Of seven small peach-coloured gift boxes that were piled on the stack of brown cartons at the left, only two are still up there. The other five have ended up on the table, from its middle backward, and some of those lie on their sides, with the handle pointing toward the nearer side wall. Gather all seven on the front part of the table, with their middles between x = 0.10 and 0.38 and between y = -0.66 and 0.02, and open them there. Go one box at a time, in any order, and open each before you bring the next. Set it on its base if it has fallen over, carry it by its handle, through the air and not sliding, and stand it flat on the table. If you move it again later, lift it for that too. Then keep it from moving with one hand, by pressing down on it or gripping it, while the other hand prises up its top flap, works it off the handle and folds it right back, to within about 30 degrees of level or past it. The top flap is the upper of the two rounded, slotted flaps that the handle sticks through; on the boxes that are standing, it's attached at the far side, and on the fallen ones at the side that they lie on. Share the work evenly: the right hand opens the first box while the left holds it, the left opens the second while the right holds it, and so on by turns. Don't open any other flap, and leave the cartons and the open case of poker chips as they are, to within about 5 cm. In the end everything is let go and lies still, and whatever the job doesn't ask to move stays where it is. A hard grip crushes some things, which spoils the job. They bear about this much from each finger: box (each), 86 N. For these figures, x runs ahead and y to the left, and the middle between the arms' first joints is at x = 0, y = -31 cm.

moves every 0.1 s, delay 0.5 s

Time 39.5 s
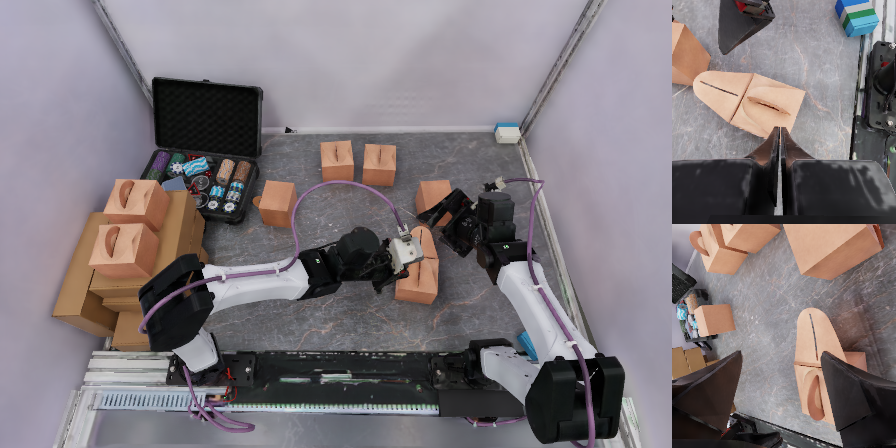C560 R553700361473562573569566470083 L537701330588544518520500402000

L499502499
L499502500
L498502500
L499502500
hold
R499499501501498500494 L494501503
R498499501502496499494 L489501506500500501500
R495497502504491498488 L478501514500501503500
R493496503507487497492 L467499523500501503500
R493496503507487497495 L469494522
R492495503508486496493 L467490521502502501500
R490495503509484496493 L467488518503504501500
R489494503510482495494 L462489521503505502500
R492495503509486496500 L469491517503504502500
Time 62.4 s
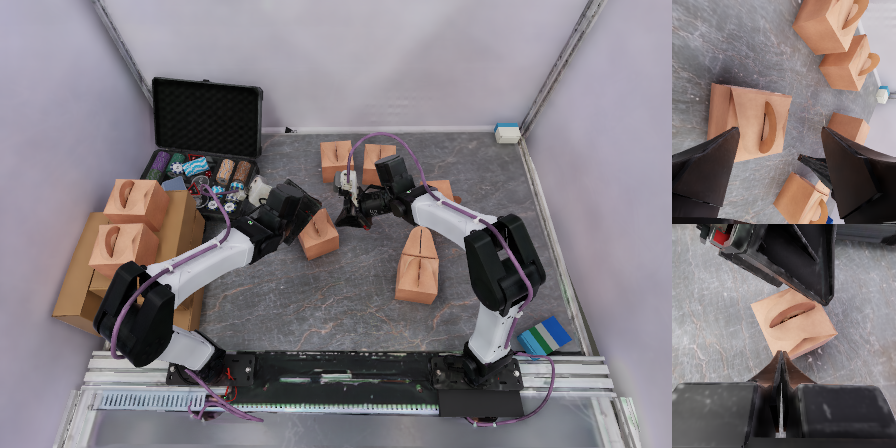C560 R494708368410543502503501600000 L478706375513564575563436544084

R499512500
R499508500
R499502501
hold
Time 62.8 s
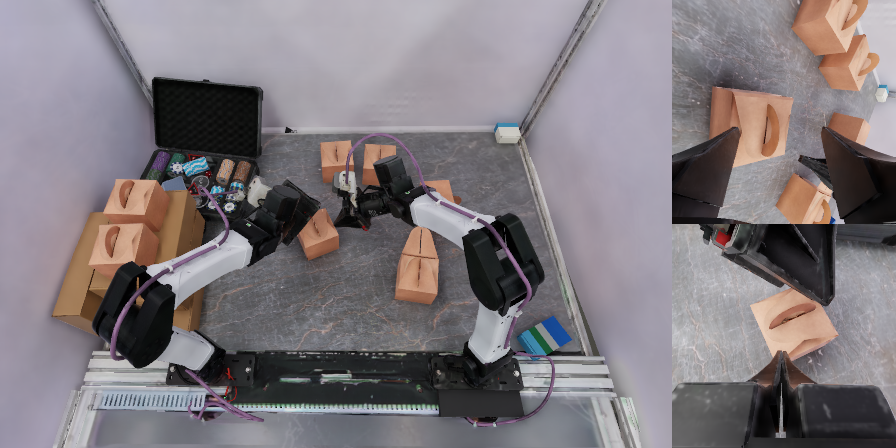C560 R494709368410543502503501600000 L477707375514563577563435542084

R500498501
hold
hold
hold
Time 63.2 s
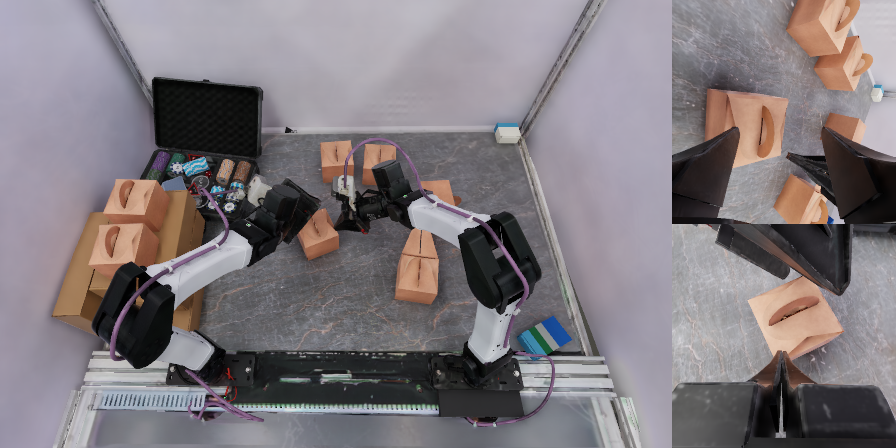C560 R494712368411545503504502600000 L478706376515562577563434541084

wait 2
R499502499 L500503497
R497504499501499501500 L500504496500500500500
R497508499 L500506495
R497511499 L499507497
R497513498501499501500 L501503499
R498511498 L502499501503500498500
R498510499 L503499502503500498500
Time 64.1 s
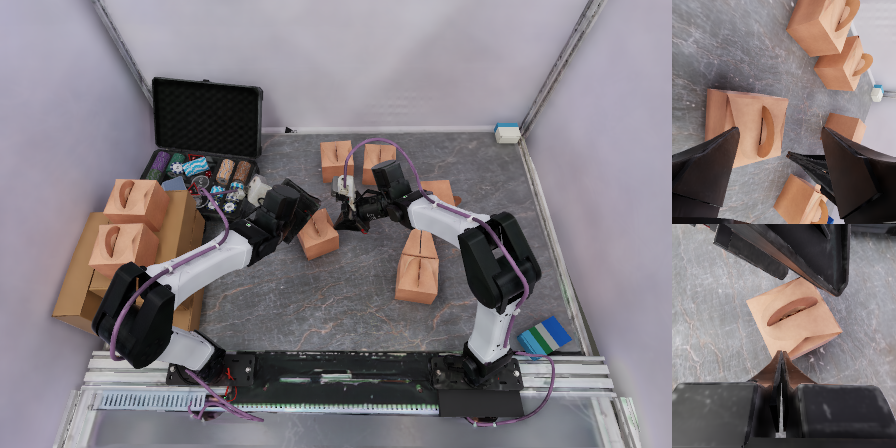C560 R494712368411545503504501600000 L478706375515562577563434541084

R499509500 L502500502503500498500
R500510499 L502499502503500499500
R501510498 L502498502
R501510497 L502498502
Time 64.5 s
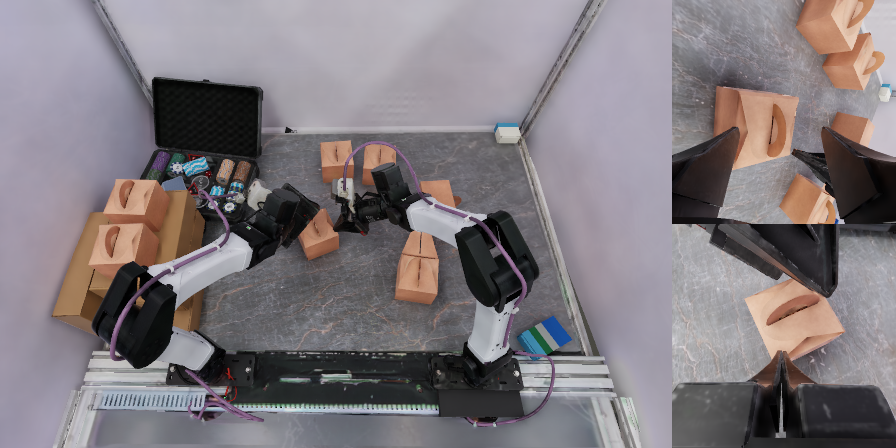C560 R493715368410544503504501600000 L477709374514563576564435542084

R502510496 L502498502
R502510496 L502498502
R502510496 L502498501
R502510496
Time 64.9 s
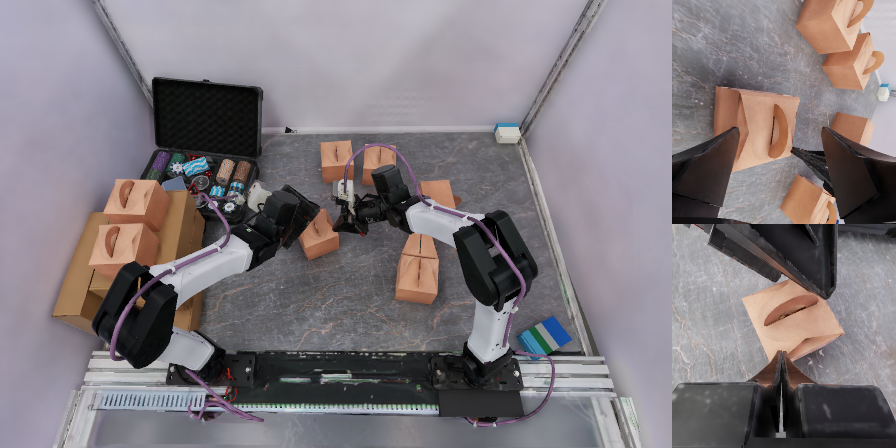C560 R493715368410543504504498600000 L477710374515562577563435541084

R502510496
R502510495497500498500
R503510495497500498500 L498500501
R503509495497500498500
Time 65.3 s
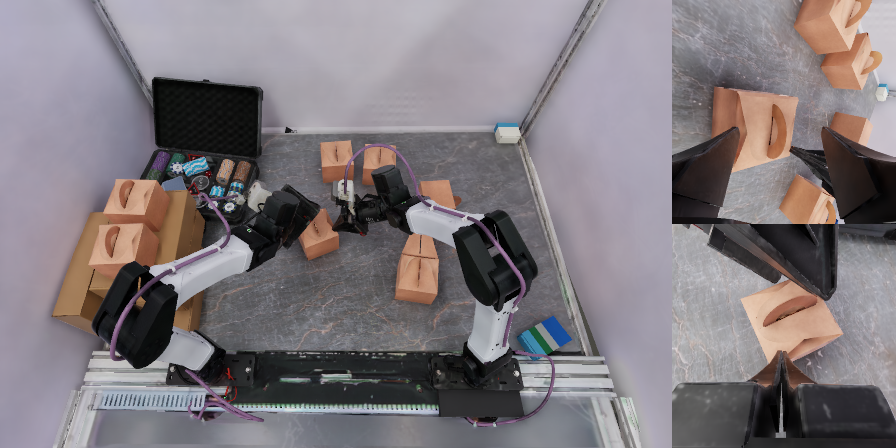C560 R493715369410543505504498600000 L477710374515562577563434541084

R503509495497500497500
R503509495496500497500
R503508496497500497500
R503508496497500498500
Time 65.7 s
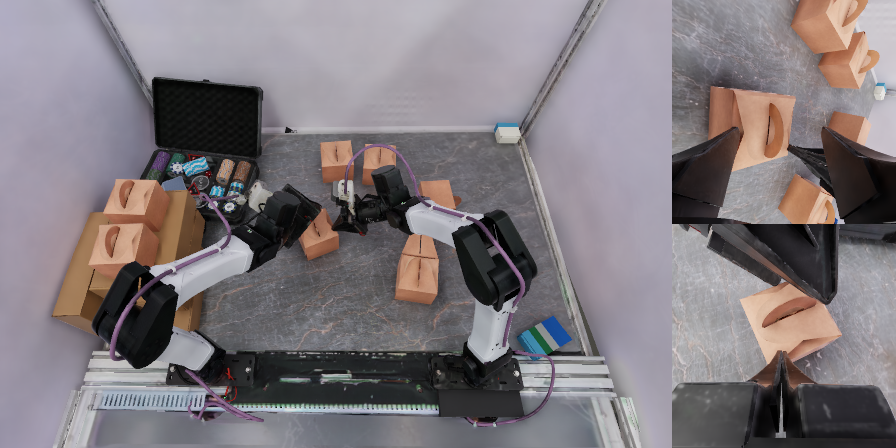C560 R493715369409542505504497600000 L478709374515561578563433540084

R503508496497500498500
R503508496497500498500
R503508496497500498500
R503508496497501498500
R503508496497501498500
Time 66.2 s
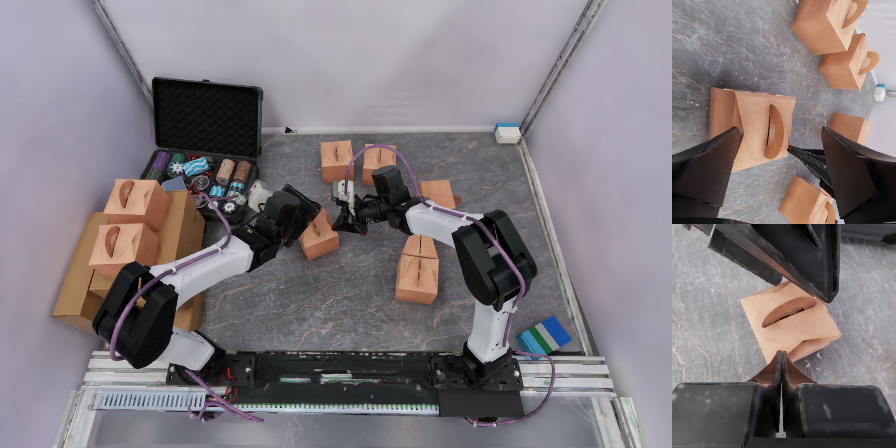C560 R492715369409541505503496600000 L478709374515561578563433540084

R503508496497501498500
R503508496497501497500
R503508496497501497500
R502508496497501497500 L500503500
R502508496497501497500 L500505500499500499500
R501508496497501497500 L500508501498501499500
R500509495497501497500 L501510502498501499500
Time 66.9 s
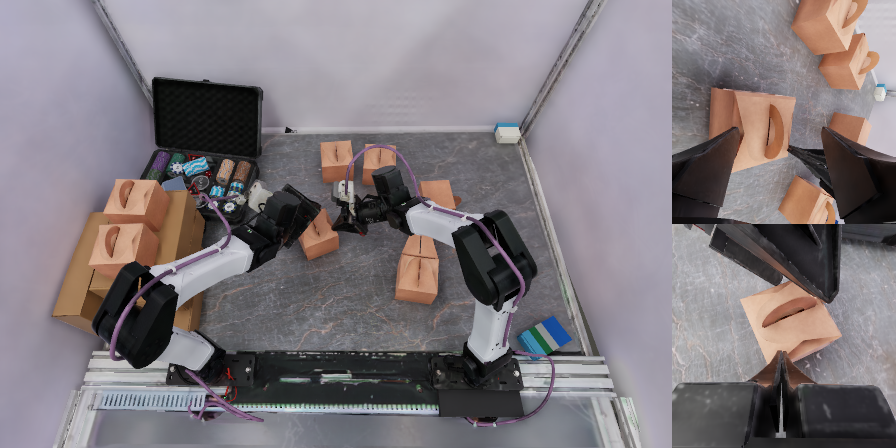C560 R492715369409541504503496600000 L477709374515561578563433540084

R499509495497501497500 L504511503498502498500
R498510494497501497500 L505513504497502498500
R498510494497501497500 L508511506497502499500
R498510494497500497500 L510507507497502499500
R498510494497500498500 L510503507496502499500
R498510494497500497500 L510499507496502500500
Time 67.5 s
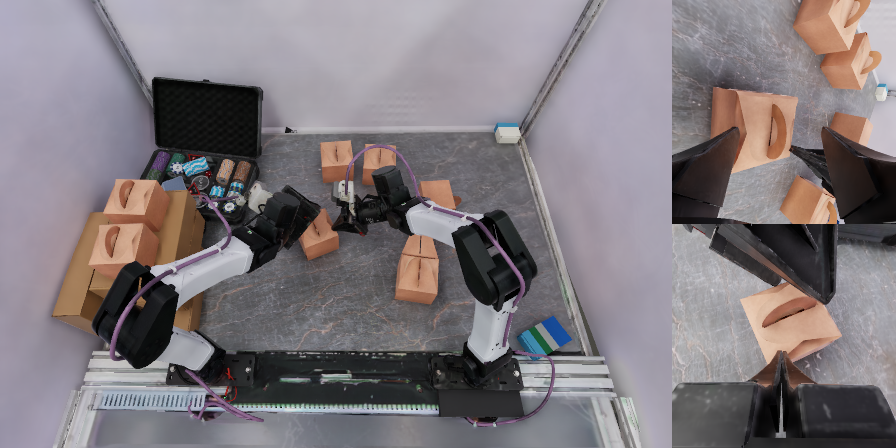C560 R492715369409541504503496600000 L477710374515561578563433540084

R499509495496500497500 L511492507496502499500
R500509495497501497500 L512486509497502498500
R502508496496501497500 L510477515498502497500
R503508496496501497500 L508469520499501496500
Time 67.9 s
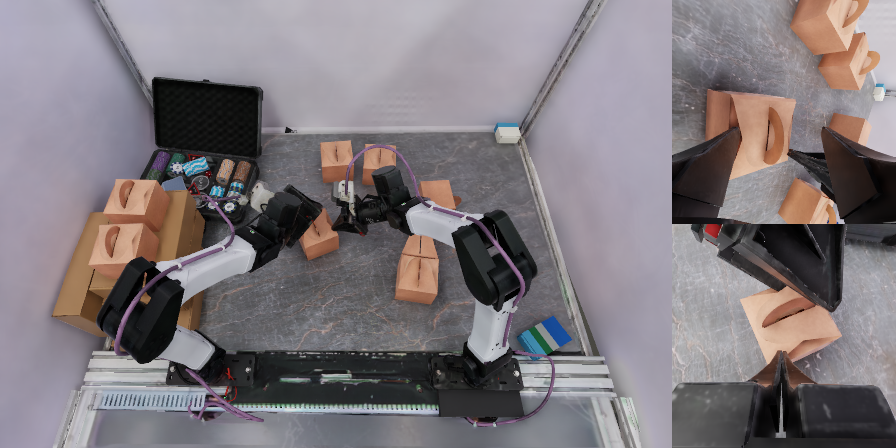C560 R492715369409541504503496600000 L479711376516560578563433539084

R503508496496501497500 L501469532500501496500
R503508496496501497500 L492478538499501498500
R503508496496501497500 L491493529497502499500
R503508496496501497500 L491511526495503500500
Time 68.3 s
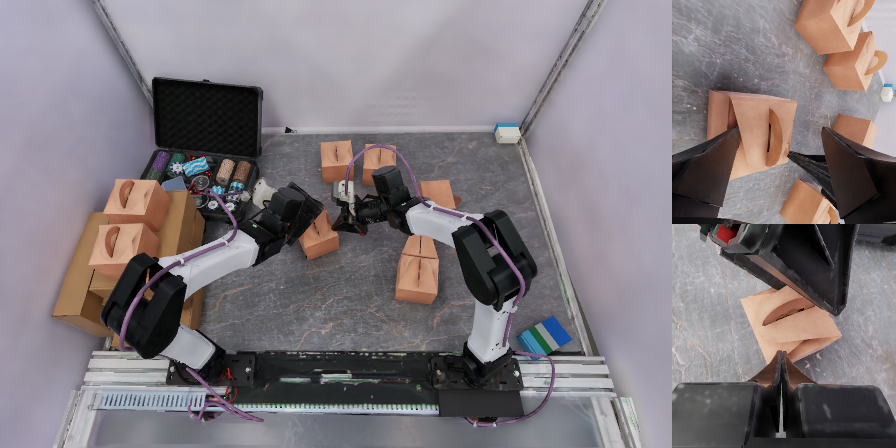C560 R492715369409541504503496600000 L479711377514563576565436541084

R503508496497501497500 L494522525495504500500
R503508496496501497500 L498519523497504499500
R503508496496501497500 L499521524499503498500
R502507496496501497500 L502519522502504497500
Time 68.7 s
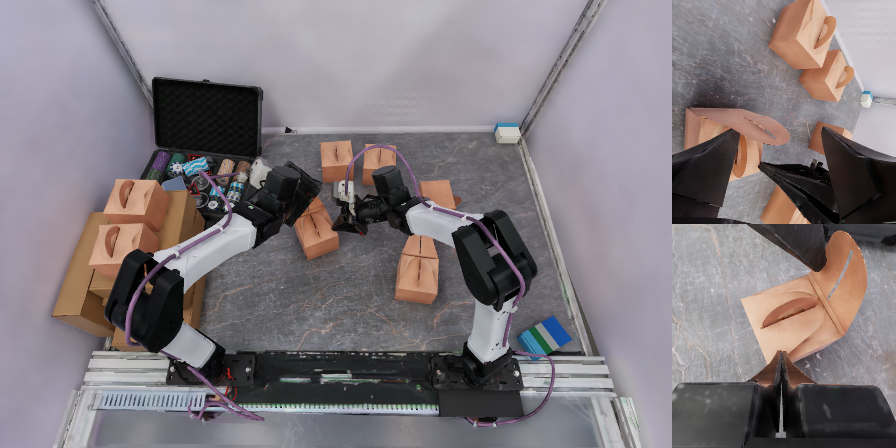C560 R492715369409541504503496600000 L478701386515560579562432540084

R502499496496501497500 L503499517503503496500
R502490496496501497500 L500483509502503497500
R502472495496501497500 L498468501501502497500
R501455495497501497500 L498456498501502497500
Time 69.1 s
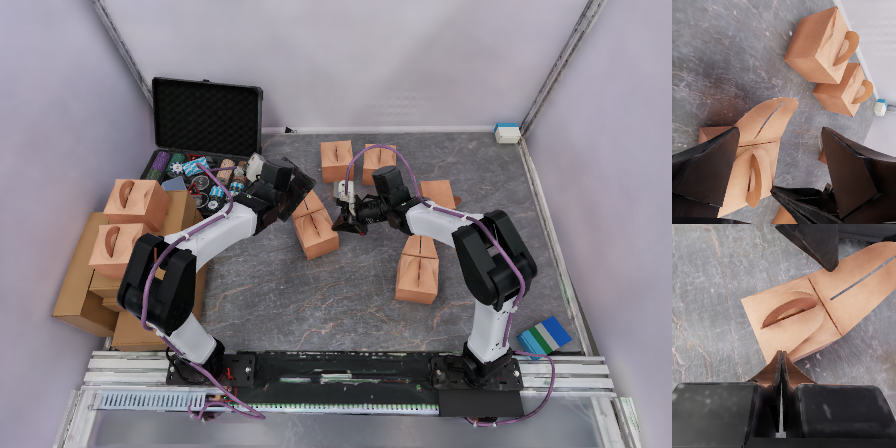C560 R492715369409541504503496600000 L474710392513566574564437544084

R500453497 L499457499502502497500
R497451502503500501500 L499466500502502497500
R494448508508500505500 L500482500500502497500
R491443514512500508500 L500492500498502498500
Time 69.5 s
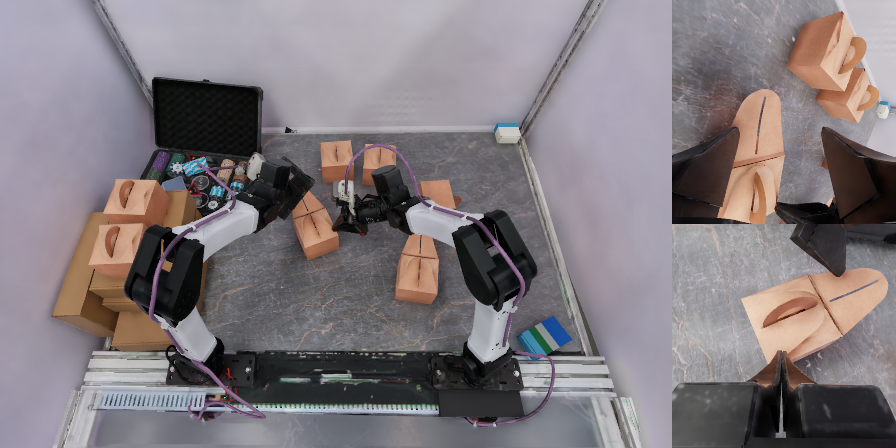C560 R493715368409542504503498600000 L473712395514565575564436543084

R489440517515500509500 L500492501
R489438518516500510500 L501491502
R488439519517500510500 L501491503
R488440519517500511500 L502493502
